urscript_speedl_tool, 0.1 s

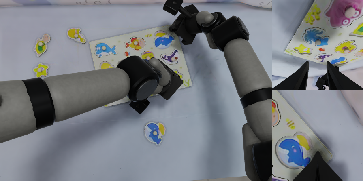R 156 601 297, -45 86 24, 45 -1 89, 0. L 111 551 126, 27 91 32, -77 1 63, 32. Camera 620, 6 99 14, 100 -6 0

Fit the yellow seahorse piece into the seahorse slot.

speedl(in_tool([0.000, 0.000, 0.000, 0.00, 0.00, 0.00]), a=5) # right
rq_move(255) # right
speedl(in_tool([-0.011, 0.013, 0.004, -0.08, -0.02, -0.13]), a=5) # left
rq_move(165) # left
